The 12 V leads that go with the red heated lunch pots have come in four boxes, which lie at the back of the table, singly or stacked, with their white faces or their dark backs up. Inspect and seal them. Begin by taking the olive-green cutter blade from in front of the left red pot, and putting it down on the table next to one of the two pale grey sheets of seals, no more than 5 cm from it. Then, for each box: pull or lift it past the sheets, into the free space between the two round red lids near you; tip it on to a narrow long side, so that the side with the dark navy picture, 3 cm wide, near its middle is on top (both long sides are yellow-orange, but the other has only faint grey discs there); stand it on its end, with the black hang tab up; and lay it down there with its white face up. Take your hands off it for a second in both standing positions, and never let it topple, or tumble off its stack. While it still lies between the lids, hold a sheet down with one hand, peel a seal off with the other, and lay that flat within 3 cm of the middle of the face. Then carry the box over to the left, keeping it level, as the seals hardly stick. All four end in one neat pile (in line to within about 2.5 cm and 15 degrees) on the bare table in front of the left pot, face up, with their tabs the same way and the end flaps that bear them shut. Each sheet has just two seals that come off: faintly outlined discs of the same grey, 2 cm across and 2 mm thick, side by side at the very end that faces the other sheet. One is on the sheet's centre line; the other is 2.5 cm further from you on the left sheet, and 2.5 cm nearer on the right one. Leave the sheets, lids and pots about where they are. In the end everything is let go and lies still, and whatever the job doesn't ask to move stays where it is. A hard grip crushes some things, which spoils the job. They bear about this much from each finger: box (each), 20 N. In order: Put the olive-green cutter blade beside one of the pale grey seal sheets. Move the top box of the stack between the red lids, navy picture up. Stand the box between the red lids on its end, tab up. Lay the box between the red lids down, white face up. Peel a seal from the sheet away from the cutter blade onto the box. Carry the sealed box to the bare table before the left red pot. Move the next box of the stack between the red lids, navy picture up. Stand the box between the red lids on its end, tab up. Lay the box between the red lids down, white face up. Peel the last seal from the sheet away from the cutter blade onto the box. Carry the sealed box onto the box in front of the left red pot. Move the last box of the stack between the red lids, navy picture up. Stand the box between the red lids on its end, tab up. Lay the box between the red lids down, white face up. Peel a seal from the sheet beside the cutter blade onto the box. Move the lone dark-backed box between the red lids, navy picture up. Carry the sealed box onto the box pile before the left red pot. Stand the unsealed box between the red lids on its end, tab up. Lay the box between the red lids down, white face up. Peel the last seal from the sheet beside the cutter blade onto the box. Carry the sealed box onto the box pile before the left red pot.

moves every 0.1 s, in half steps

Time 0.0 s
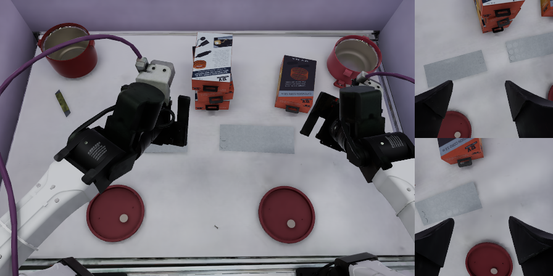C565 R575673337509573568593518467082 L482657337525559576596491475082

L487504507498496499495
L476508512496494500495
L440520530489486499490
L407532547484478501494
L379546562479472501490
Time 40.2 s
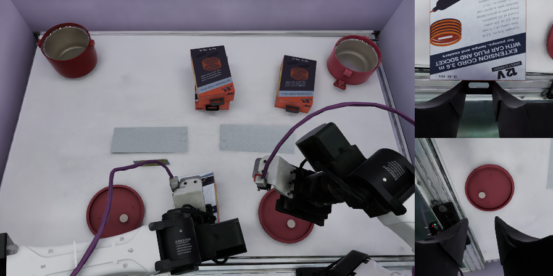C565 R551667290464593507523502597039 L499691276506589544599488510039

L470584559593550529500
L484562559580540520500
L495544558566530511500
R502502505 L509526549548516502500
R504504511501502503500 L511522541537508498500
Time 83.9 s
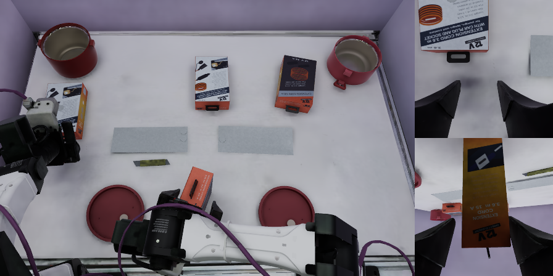C565 R499681294515589544405500532078 L415695337502571571599491506058

R498492472508496493500 L649436405422440445500
R483490444516490495500 L652454382407432440500
R473488421521488495500 L651464366398430440500
R471484420521492499500 L651468361391428441500
R477478430521498504500 L652464359390430442500
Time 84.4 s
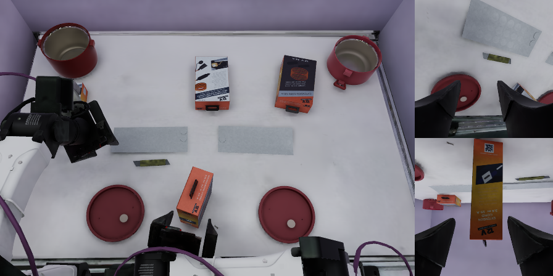C565 R496680281516583553402505521078 L445680328514591539585469542058

R516470446507524517494 L654452363390430442500
R550466454496546530494 L661438368393432441500
R593460453480574548488 L664428375396432441500
R625452444465594565488 L666422380396434441500
R648446451454608578488 L652424391403438444500
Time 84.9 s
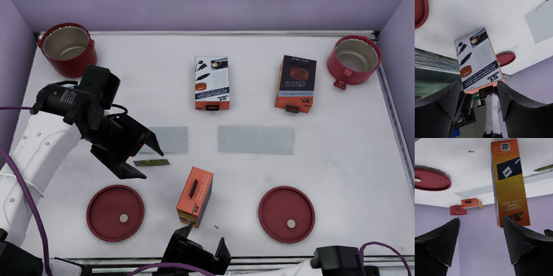C565 R507675273515587547412490547063 L476669311540592501554475581058

R647450462450618585489 L638428404407442449500
R638470489446622585488 L615454424427456463500
R626486508445622582488 L600478436444468474500
R613498533443618581488 L566498450461480485500
R601498549446614585491 L538506461471486492500
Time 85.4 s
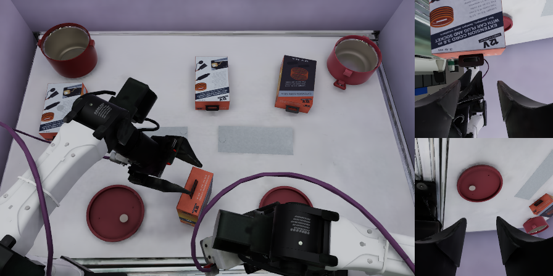C565 R540667279495598519476481595043 L497664301557581485534493594058

R574498558451596579495 L514502471479488494500
R549498558459576571500 L502502474484492496500
R503500535472538555500 L497504471483496498500
R475504519482510540500 L494502468485498499500
R459500502491492531500 L494502468485500499500
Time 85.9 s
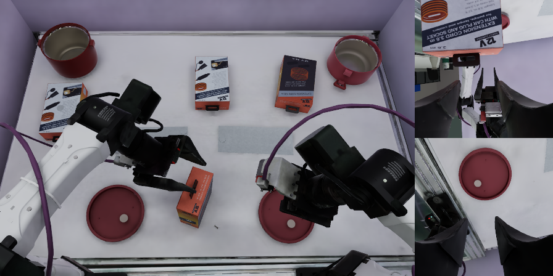C565 R555667289474596509526498597040 L499664302559580486530495595058

R460496500496492525500 L494502468485500499500
R465496503498494521500 L493502470487500498500
R469498504500496518500 L495502475489500499500
R470498505498498517500 L497500483491500500500
R472498506499498515500 L497500492
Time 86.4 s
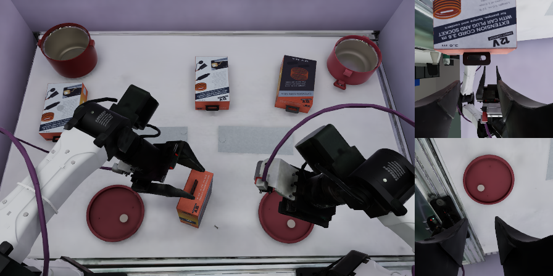C565 R553667289470595507523500597040 L498663299560578482529499596058

R475496505499498515500
R482498504499500511500
R490500502499500506500
R496500500 L501502503
L501502503
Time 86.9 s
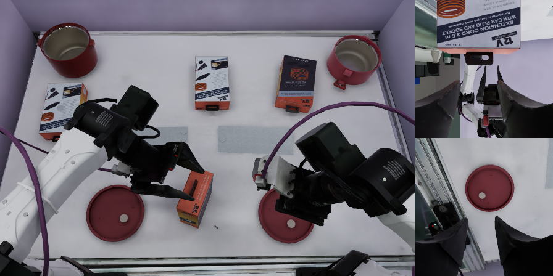C565 R550667290464593506523502597040 L498663298560578481530501596058

L501502503
L501502503
L501502503
L501502503
L501502503
L501502503
hold
L501502503
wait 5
L504510500503502499500
L509522496
L512532495503504499500
L511538492
L509532496
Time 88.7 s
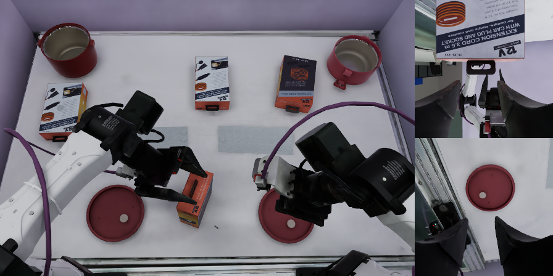C565 R550667289464593506523503597040 L499667297560578480532500595058

L510528498503502499500
L507522499
L506522501502500501495
L504524500500498500495
L505526498
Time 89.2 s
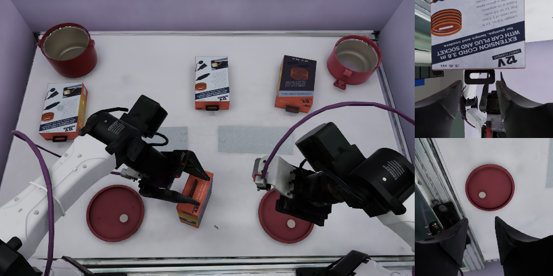C565 R550667289465593506523502597040 L501670296560577480533499594054

L503522499
L503514499
L500510500
L498510499
L498510499
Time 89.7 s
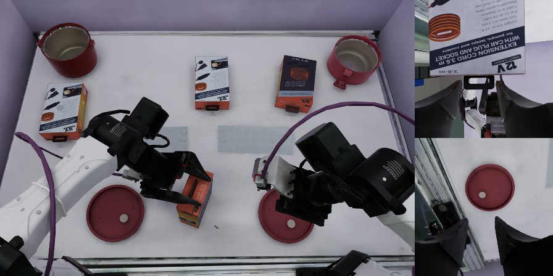C565 R550667289465593506523502597040 L501671297560577481532498595054

L499510497
L499510497499500502494
L498506499499500502494
L500502500499500502488
L499502502502500501488
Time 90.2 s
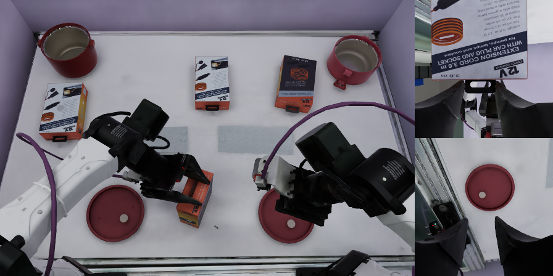C565 R550667289465593506523502597040 L501672296560577480532499595043

L499502502502500501488
L499502502501500503492
L497502501499500502493
L497502501499500502494
L498488499501500503494
L500474500501500503504
L503462495510506507500
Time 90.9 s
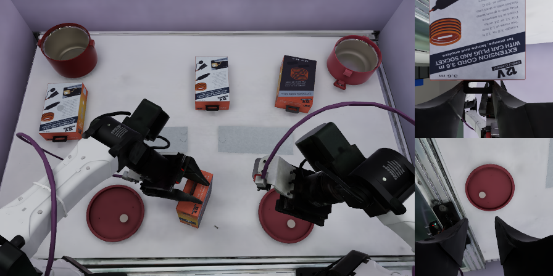C565 R550667289465593506523502597040 L501672296559578480532499595039

L507452490519514512500
L515450479537528519500
L516456468554538527500
L512474459566548538500
L505488460575552542500
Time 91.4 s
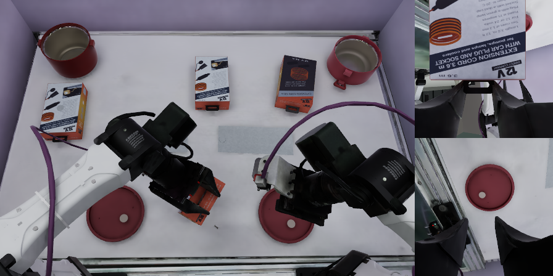C565 R550667289464593506523502597040 L506667289543590488553485583039

L493504470581552543500
L486516479586552543500
L478528491588552542500
L473536500591554542500
L466556510591554542500
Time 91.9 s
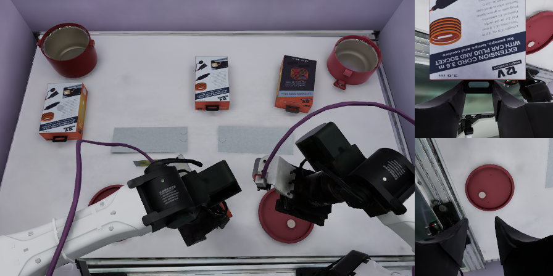C565 R550667289464593506523502597040 L506674280520597514583476551039

L464568518592554540500
L466578532595554539500
L470580541595556534500
L476576553593554529500
L484570559589550523500
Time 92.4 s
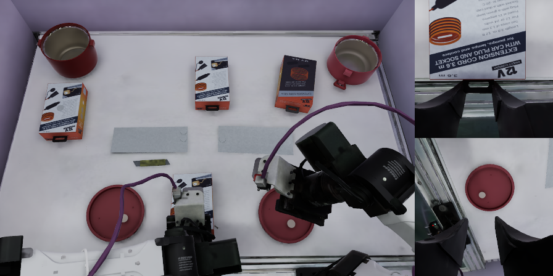C565 R550667289464593506523502597040 L495698277504584555600495500039

L497548559574538513500
L511532555561528504500
L522518545544516497500
R501502503 L522514536531508496500
R507510526504506506494 L520510528523504494500
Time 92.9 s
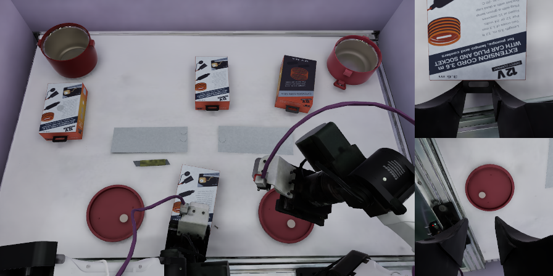C565 R551667290465593507523502597039 L494708281510569572599503484039

R514518547507510513494 L515510523516502495500
R518536592513516527490 L510504521513502496500
R514556619517516538493 L509500518513500497500
R497566644522516545490 L505498516512500499500
R478566659528514550494 L501496516511500501500
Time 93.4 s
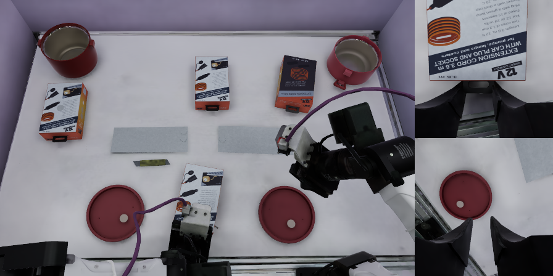C565 R558675308456587520544502590025 L496710282512567574599501483039

R452560671534514553491 L497498514508500502520
R438554675536518557494 L495498513508500502520
R421546673539520556494 L496498512508500502517
R413540671538524557500 L495498509506500501500
R418530645536522549500 L495492506
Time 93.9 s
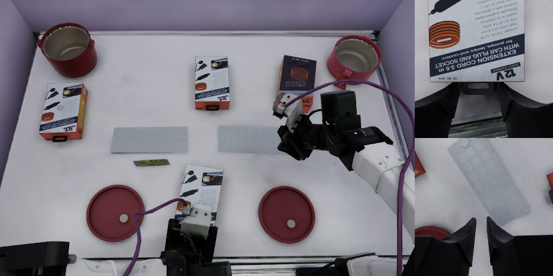C565 R551690337441570540558503582016 L497710283513565575598501482058

R426522620530518542500 L494486504
R442522580525508531500 L494456495
R455528553520502522500 L492426489
R469534527515498514500 L495400511496500503496
R474538512510496512500 L507378530493500496500
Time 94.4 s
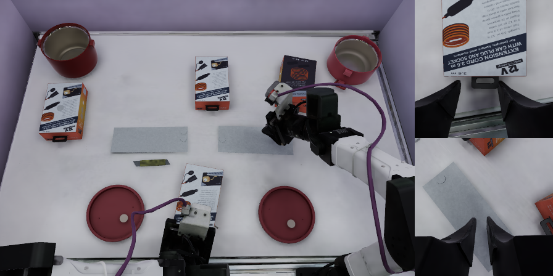C565 R544698351437559551564502577016 L495703283511565575598505481056

R479534503507496508500 L514388579482504495494
R481532497507494508500 L510412613470508501495
R485530490505494507500 L521438636462516505493
R488530485504494504500 L541448640456526503495
R492526480504494506500 L568466640453534499493
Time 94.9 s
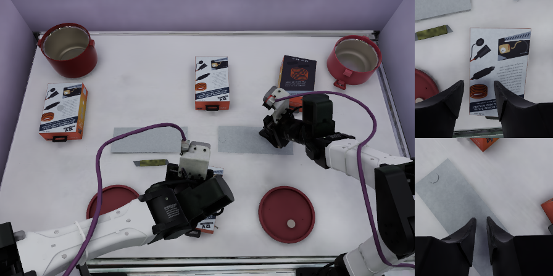C565 R544704352436557552564502577016 L494691310505576565599505486047

R496522478504494506500 L576480637452538498495
R497524474504494506500 L582496635453538496493
R502524474504494504500 L585504633454536494500
R501524476503494504500 L584510621456530494500
R501522476503494504500 L578514607458526494500
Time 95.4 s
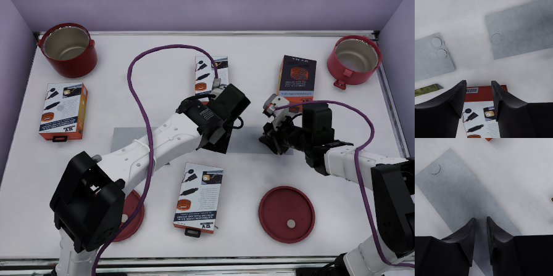C565 R544708349435557551563502577016 L509696342509590542596503473040

R501516480504494504500 L561520566467522494500
R501516480503494504500 L543522535474516494500
R500516482501494503500 L523524503480512495500
R500516482 L522516500488508492500
R500516482 L522500505495504488500
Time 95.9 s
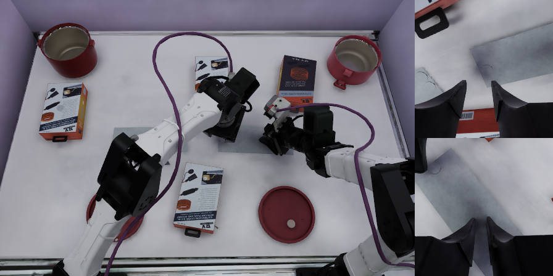C565 R544708349435555552563502578016 L514707350508595529594502466040

R500516482 L521486508497502487500
R500516482 L522478509498502486500
R500516482 L521472511501502485500
R499514484 L521470508501500485500
R501514485 L518470509501500485500
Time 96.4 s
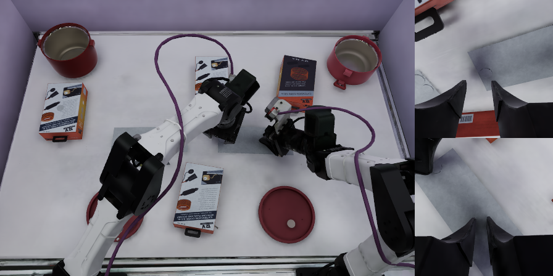C565 R544708348433553552562500579016 L514708349508596528594502465040

R500514487494500499500 L518470509501500485500
R502514487494500499500 L517470511502500487500
R502514487494502499500 L514472512503500490500
R504514488492502498500 L510478507504500493500
R503514490492502498500 L503492499
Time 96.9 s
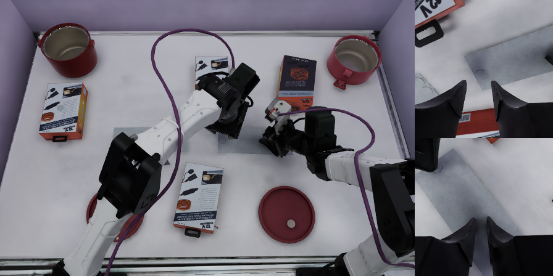C565 R544708348432552552561500579016 L517705351515595529594496465040

R503514490492502498500 L496500494
R503512490492502498500 L496500496
R505512491492502498500 L496500496
R505512491492502498500 L496500496
R505512491492502498500 L496500496
R505512491494502499500 L496498498
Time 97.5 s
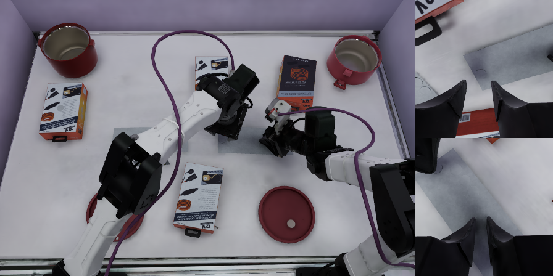C565 R544708348432552552561500579016 L517706350514595528594496465040

R504510493494502499500 L500494500
R504510493494502499500 L501490503
R503512490492502498500 L503488504
R503512490492502498500 L503490504
R503512490492502498500 L503494504
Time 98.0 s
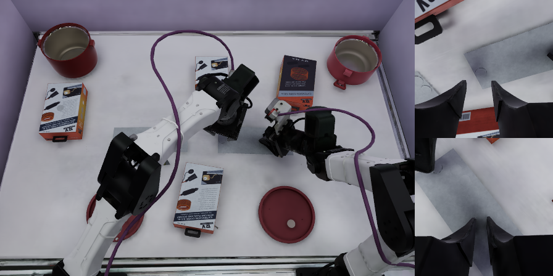C565 R544708348432552552561500579016 L517705350514595528594496465040

R505512491492502498500
R505512491494502499500
R504510493494502499500
R502512492494502499500 L502504501
R503512490492502498500 L502510501
R503512490492502498500 L504522500
R505512491492502498500 L504534497
R505512491492502498500 L499542493
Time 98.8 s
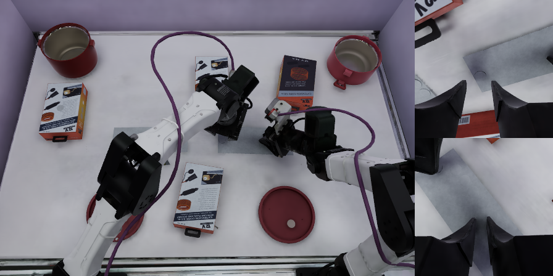C565 R544708348432552552561500579016 L517707351515594529594496465040

R505512491494502499500 L498542490
R504510493494502499500 L499532493
R502512492494502499500 L500522496
R503512490492502498500 L501514498
R503512490492502498500 L498518495
